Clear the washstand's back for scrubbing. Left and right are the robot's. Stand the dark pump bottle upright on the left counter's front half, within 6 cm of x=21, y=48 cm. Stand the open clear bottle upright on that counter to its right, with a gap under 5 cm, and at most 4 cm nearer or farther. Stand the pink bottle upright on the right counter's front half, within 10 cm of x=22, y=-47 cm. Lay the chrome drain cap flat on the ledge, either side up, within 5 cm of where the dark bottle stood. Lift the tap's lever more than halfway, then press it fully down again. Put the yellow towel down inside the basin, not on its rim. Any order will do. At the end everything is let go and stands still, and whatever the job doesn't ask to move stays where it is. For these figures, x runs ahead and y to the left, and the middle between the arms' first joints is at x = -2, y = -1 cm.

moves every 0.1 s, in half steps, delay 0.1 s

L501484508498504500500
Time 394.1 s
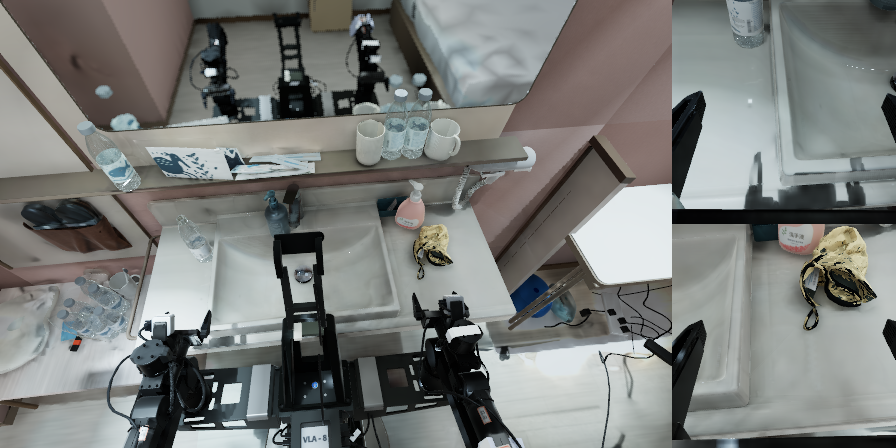C556 R565713338493530595600506505105 L399714327497531595600498504105

L504468516498506500500
L512440539498514500500
L513422555498516502500
L522410582496520500492
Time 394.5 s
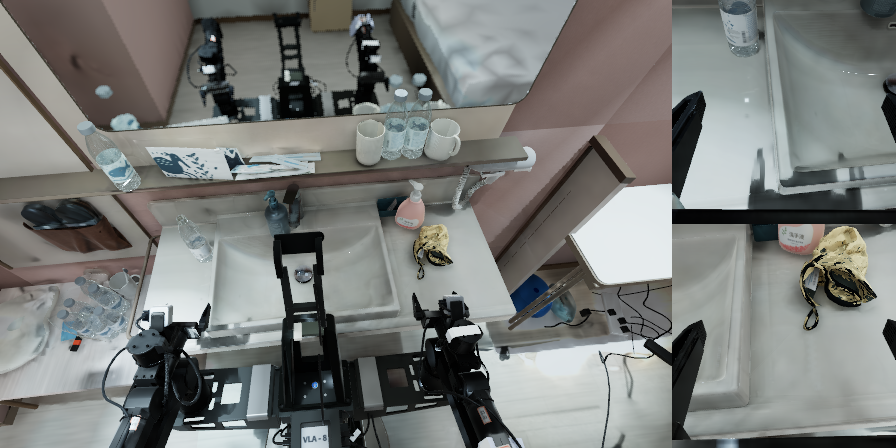C556 R565713338493530595600506505105 L400707332502533594600498499105

L527410599494522499492
L531422615494522501491
L541434622496524502495
L557454626494524501493
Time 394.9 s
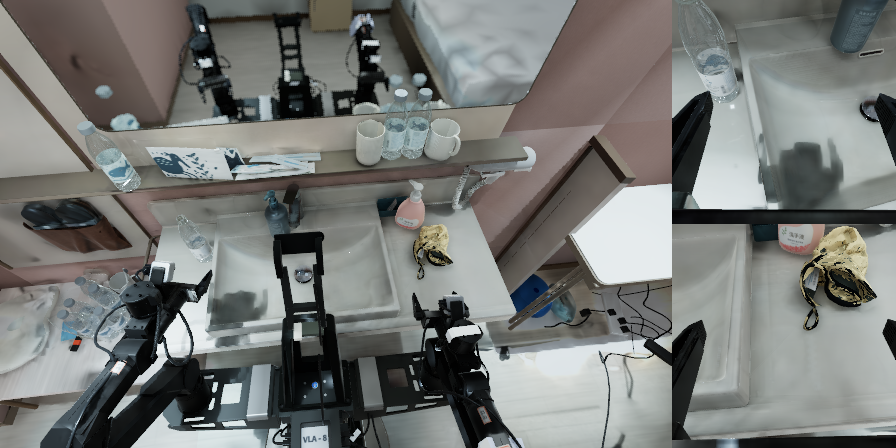C556 R565713338493530595600506505105 L406691351515536592599498485095

L560468628496522502495
L577484624496524502494
L577496622496520504500
L590508615496522502495
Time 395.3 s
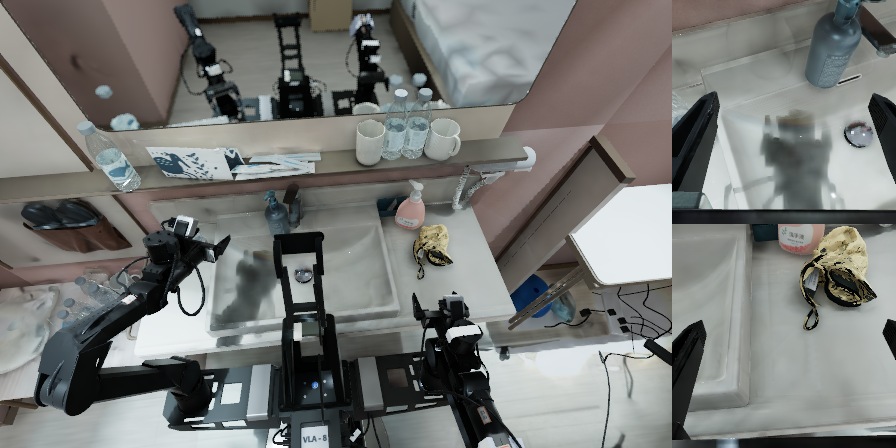C556 R565713338493530595600506505105 L417687375527540588596499471088

L592518609498520502500
L586524588498518502500
L578526571498514502500
L560518548500510502500
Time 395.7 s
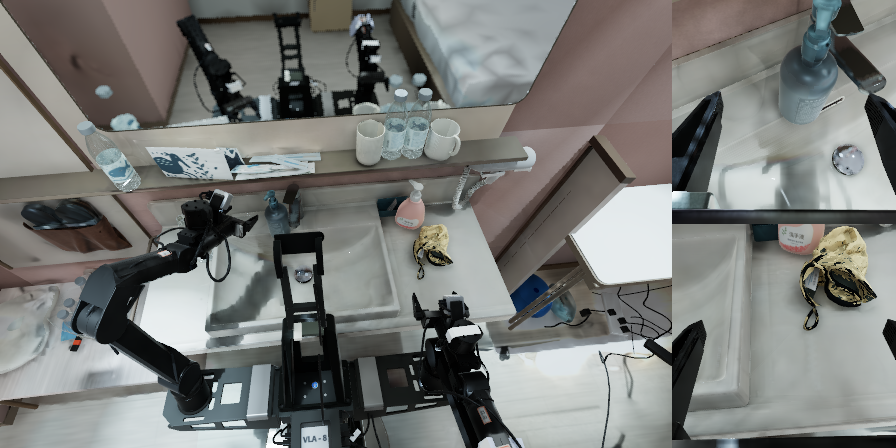C556 R565713338493530595600506505105 L433692394536543583592499460084

L545510534502508500500
L525502516502506500500
L511494507
L504492498
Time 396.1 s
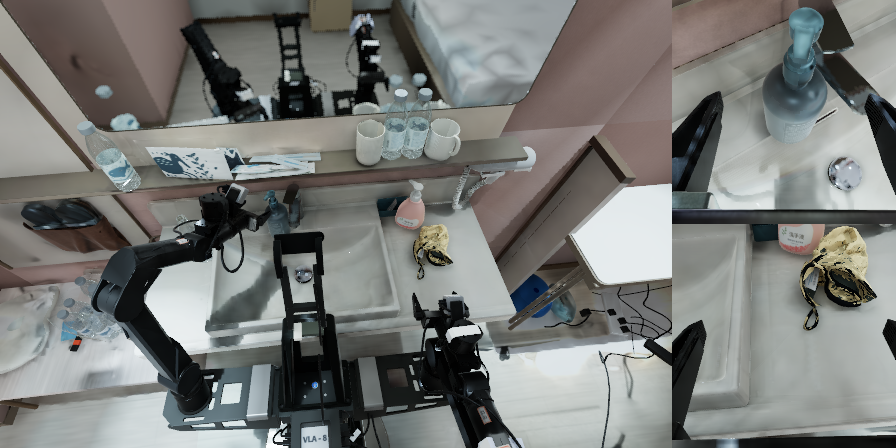C556 R565713338493530595600506505105 L440694400539543581590500457084

L504492498
L504494498
L504494498
L502494498
hold
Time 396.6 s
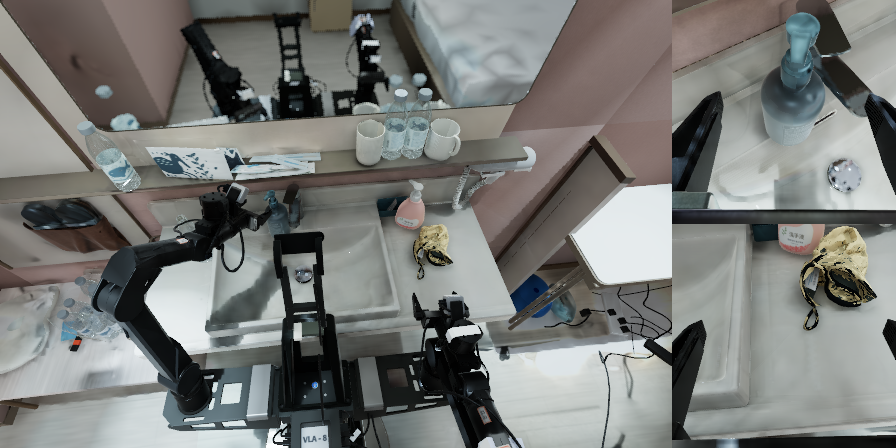C556 R565713338493530595600506505105 L441694400540543581590500456084

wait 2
L507514509500500500490
L514528519500500500490
L521542530500502500478
L525548536498502500483
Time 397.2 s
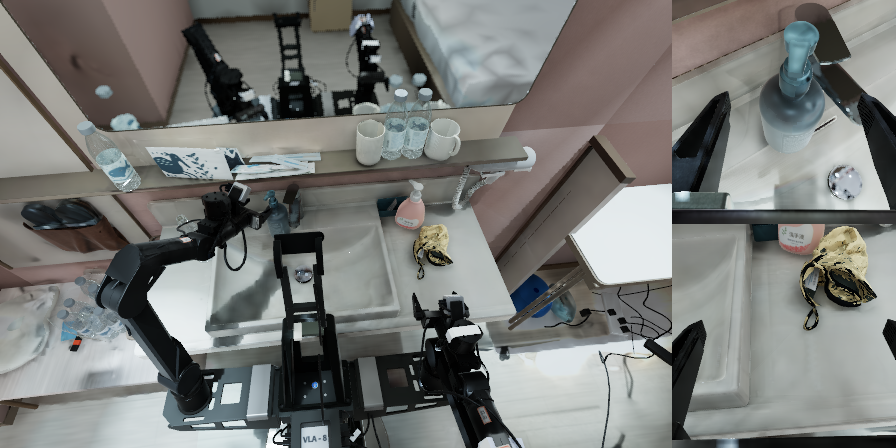C556 R565713338493530595600506505105 L442695403540541582590500456072

L522540540498500500472
L520530542500500500481
L517520538502498500486
L513518531
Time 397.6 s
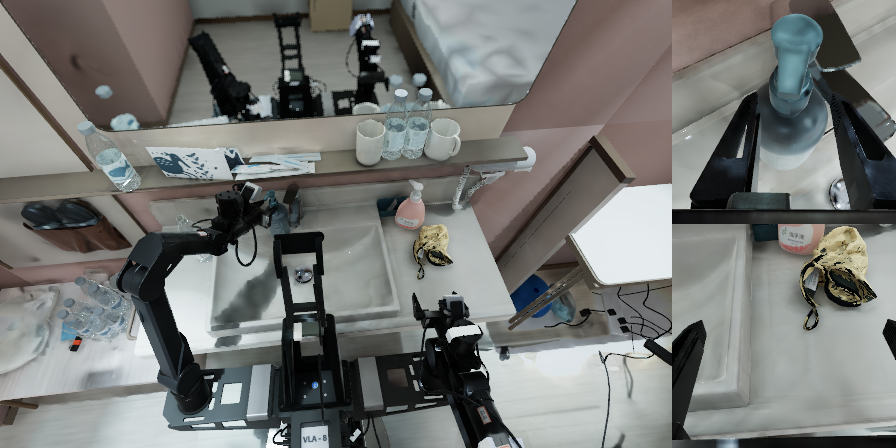C556 R565713338493530595600506505105 L447703409541543581589500455041

L510518525
L508516523
L505510514
L499504508
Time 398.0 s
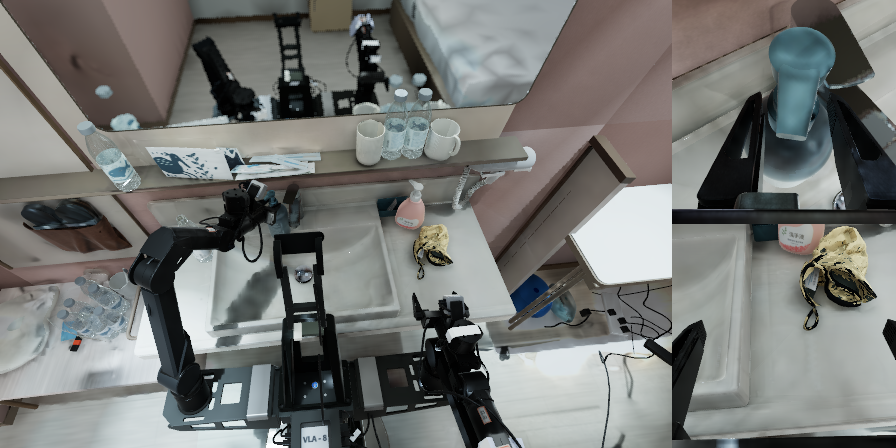C556 R565713338493530595600506505105 L449706414541543581589500455038

L498500504500500500463
L498500504500500500463
L498500502500500500472
L498500502500500500472
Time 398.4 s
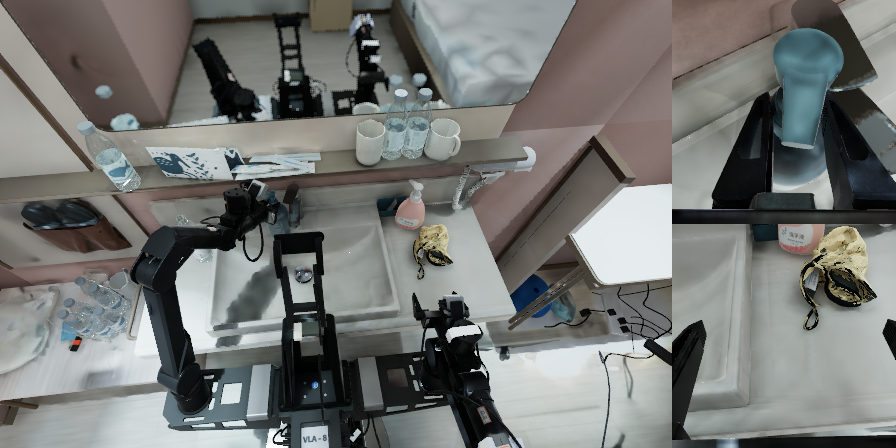C556 R565713338493530595600506505105 L449706414541543581589500455029

L498500502500500500472
hold
L496492498
L495484493
L486484477
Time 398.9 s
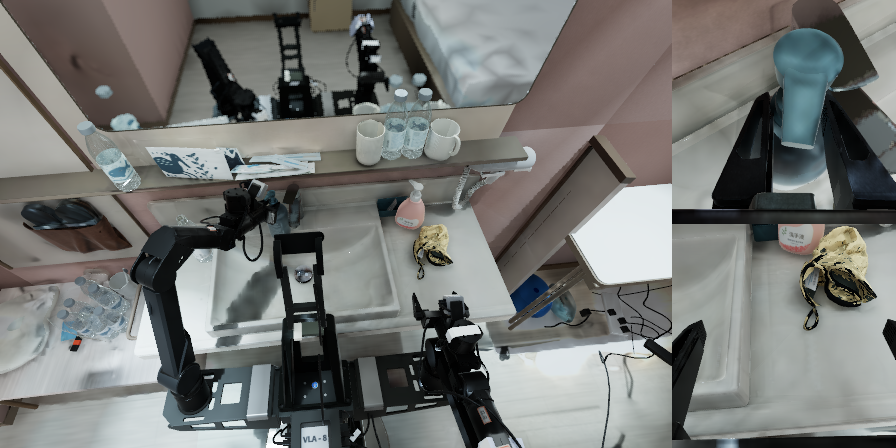C556 R565713338493530595600506505105 L449706414541543580589500455029

L480482460
L458476434
L442474414504496498490
L410472409504490498490
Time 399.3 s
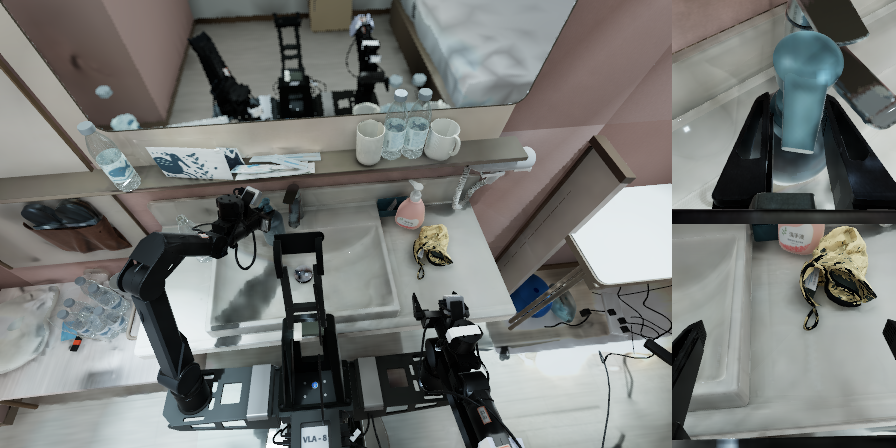C556 R565713338493530595600506505105 L444706404541546579589500454029

L391466416506486497490
L374462426510480497490
L370462430512480497490
L370468430510480497490
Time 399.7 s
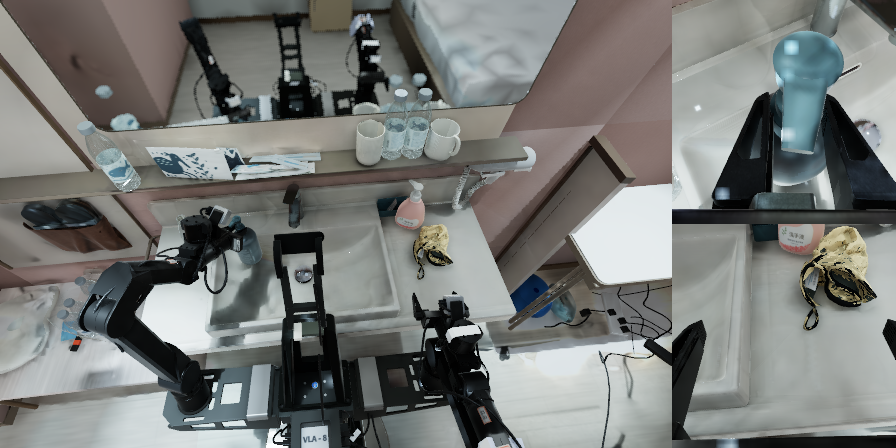C556 R565713338493530595600506505105 L424705388535547581592499461029

L368472429508478499490
L376476434508478501490
L381482441508478505490
L387492445508480505490
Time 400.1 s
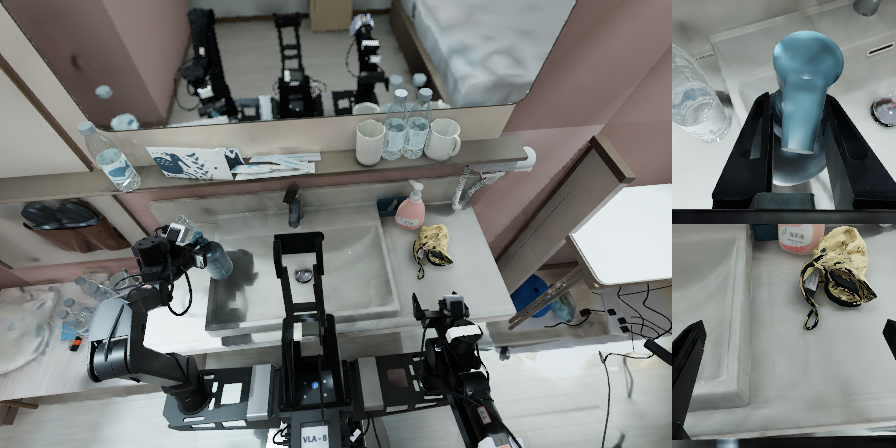C556 R565713338493530595600506505105 L401703374527545585596497472029

L386502447506480505490
L379518445506478505490
L371532442504476504490
L373546442500476504490
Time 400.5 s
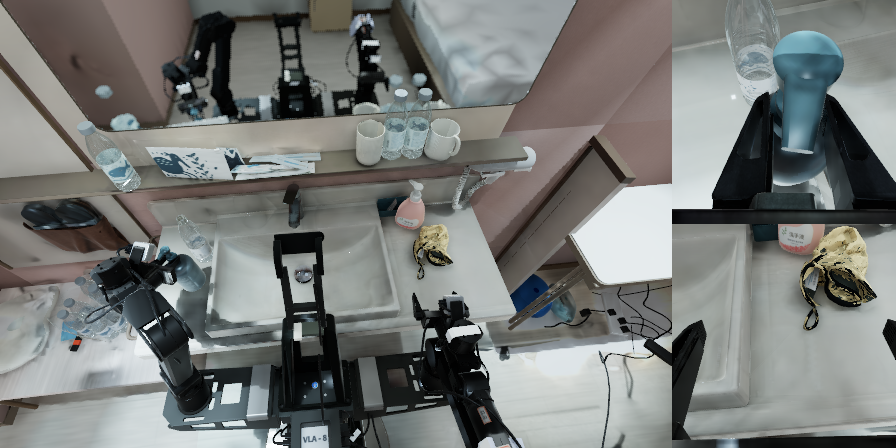C556 R565713338493530595600506505105 L380705363517543589598498482029

L379554445500478502490
L402548455502484500490
L423542463500486498490
L454532478500492500490
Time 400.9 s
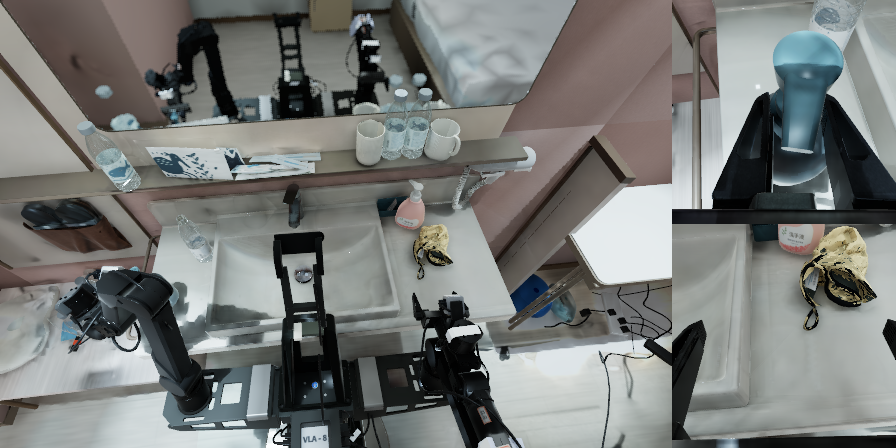C556 R565713338493530595600506505105 L359716353506543590600499494029

L473528487
L490526495
L498528498
L502516500
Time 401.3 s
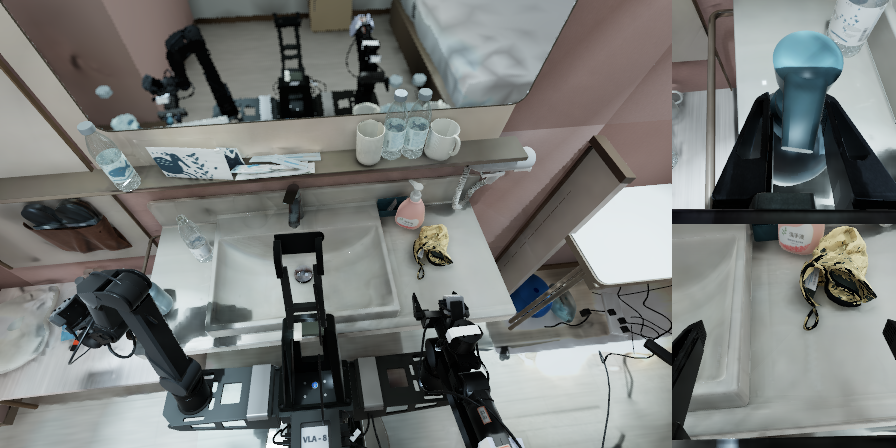C556 R565713338493530595600506505105 L354722350503543590600499497029

L504504502
hold
hold
hold
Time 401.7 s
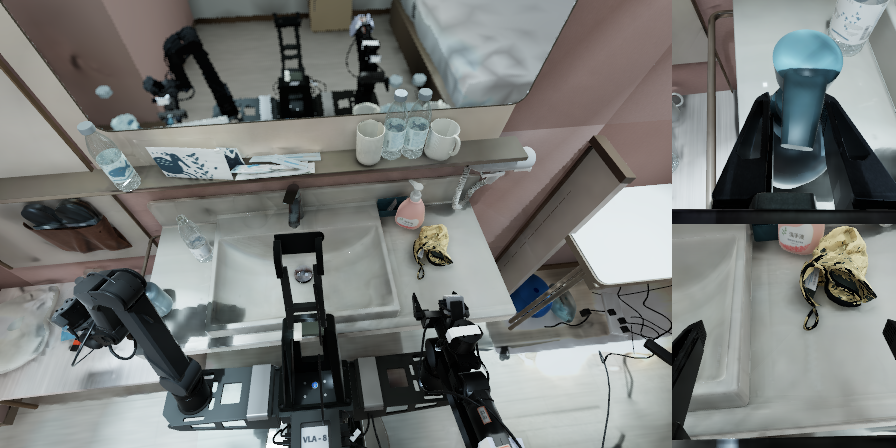C556 R565713338493530595600506505105 L353722350503543590600500496029

L502500500500500498535
L502500500500500498535
L502500498500500500529
L502500498500500500510
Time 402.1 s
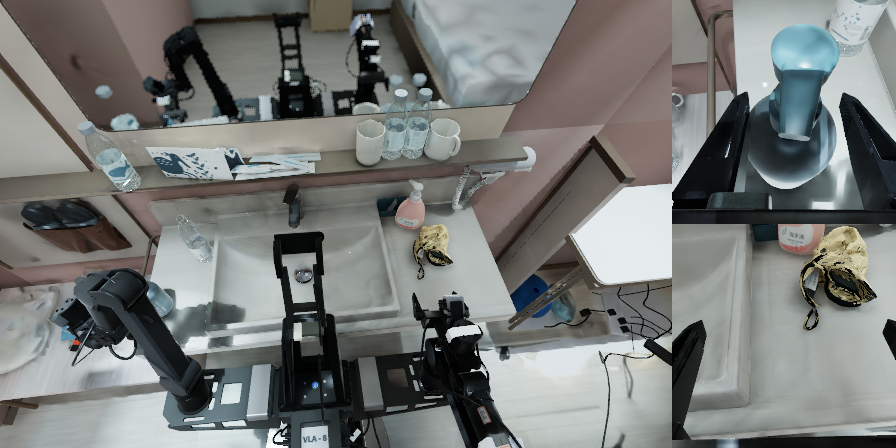C556 R565713338493530595600506505105 L354722351503542590600500496057

L502482498500498498521
L500464498500498500520
L496442498502500504514
L496434498
